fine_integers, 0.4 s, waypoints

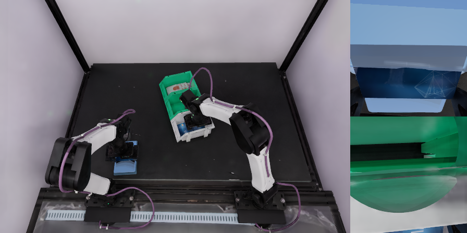R 348 -65 29, 20 -3 -98, 26 -96 8, 65. L 167 265 28, -14 -1 -99, 9 -100 -1, 85. Camera -170 11 970, 51 3 -86, 2 -100 -2
34844,-6469,2852,30427,4210,2971,6519,16711,26501,2828,-31310,-1397,2143,8467

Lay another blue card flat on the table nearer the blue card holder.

34537,-5976,3442,30861,4481,3041,6610,16809,26598,2828,-31295,-976,2153,8108
